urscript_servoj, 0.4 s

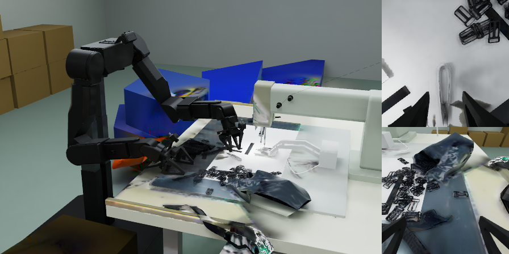R joints 3 5 -2 -105 -5 0 32, 449 -239 64, 93 -1 -36, 0 -100 1, 99. L joints 38 -2 -23 67 18 -15 -77, 566 48 46, 34 -24 -91, -59 -81 -1, 43. Camera 985 -1670 787, -32 88 -34, 94 34 0
servoj([0.0563, 0.0941, -0.0314, -1.8270, -0.0885, 0.0050, 0.5669]) # right
rq_move(1) # right
servoj([0.6682, -0.0355, -0.3984, 1.1632, 0.3214, -0.2690, -1.3469]) # left
rq_move(144) # left

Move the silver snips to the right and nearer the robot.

rq_move(2) # right
servoj([0.6725, -0.0336, -0.4068, 1.1170, 0.3136, -0.2678, -1.2980]) # left
rq_move(164) # left
